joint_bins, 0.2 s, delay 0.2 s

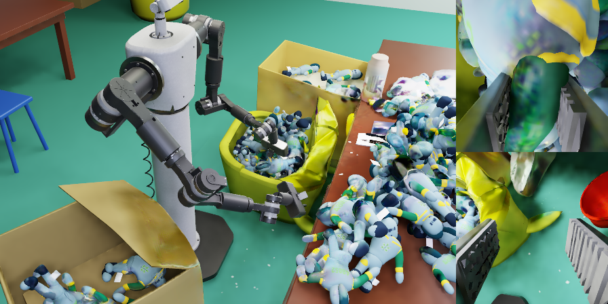R joints -41 80 9 -45 122 29 -39, 599 -19 490, 24 77 -59, 60 -59 -53, 46. L joints -84 -89 123 -94 25 101 78, 381 428 377, 3 43 -90, -95 30 11, 24. Camera 824 -1538 1767, -28 78 -56, 94 34 0

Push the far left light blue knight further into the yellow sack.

128 128 128 128 128 128 128 140 127 129 127 127 125 130 131 0
